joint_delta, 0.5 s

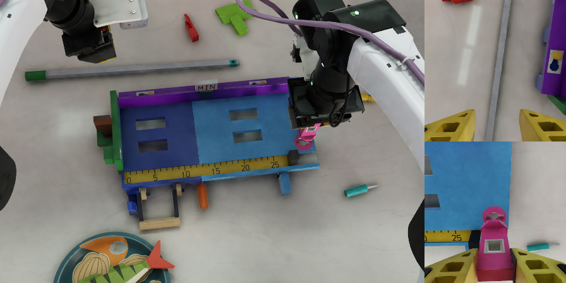R joints 18 113 101 -76 0 11, 364 -195 121, 1 0 -100, 12 -99 0, 24. L joints -14 138 141 -75 15 63, 507 133 135, 22 -31 -92, -97 -21 -15, 34. Camera 3 2 859, 40 -5 -91, -3 -100 4

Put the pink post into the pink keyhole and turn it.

R500500500500500500476 L504518431567465588499
